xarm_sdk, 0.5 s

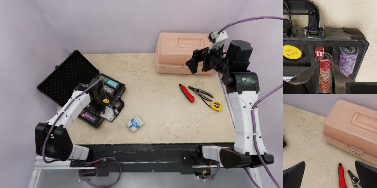R 374 -240 394, 85 39 -37, 42 -91 0, 90. L 251 257 100, -6 -12 -99, -86 51 0, 17. Camera -83 7 925, 47 0 -88, -1 -100 -1
right.set_servo_cartesian([374.3, -239.9, 394.4, -179.2, -68.5, 23.9])
right.set_gripper_position(850)
left.set_servo_cartesian([251.1, 257.4, 99.8, -179.8, -7.6, -120.6])
left.set_gripper_position(164)

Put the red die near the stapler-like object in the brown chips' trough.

right.set_servo_cartesian([374.2, -239.6, 394.5, -179.3, -68.5, 24.0])
left.set_servo_cartesian([247.3, 260.0, 89.5, -180.6, -7.7, -120.4])
left.set_gripper_position(0)
